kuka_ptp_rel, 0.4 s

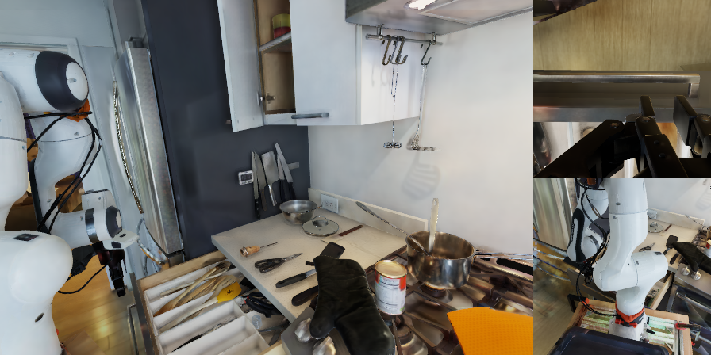R joints 31 14 15 -153 -17 167 81, 264 310 35, -1 0 -100, 34 94 0, 23. Camera -3 -570 566, 75 61 -24, 61 -79 -9

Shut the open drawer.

PTP_REL {A1 2.07, A2 0.90, A3 -1.07, A4 -0.02, A5 -1.26, A6 0.93, A7 2.28}
GRIP(22.1)
